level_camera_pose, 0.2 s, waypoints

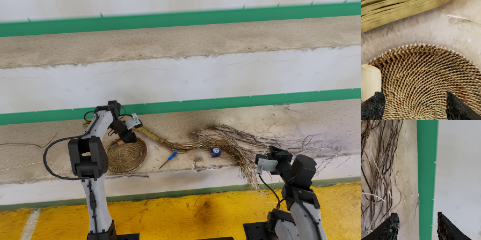R 376 666 413, -3 34 94, -1 -94 34, 39. L -283 753 566, 31 94 15, 55 -5 -83, 58. Camera 846, -2 74 67, 100 3 0
R594667353497534594499406534039 L429688391531594515555495417058

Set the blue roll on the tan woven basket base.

R594667353497534594499406534040 L448679388530590532570502429082
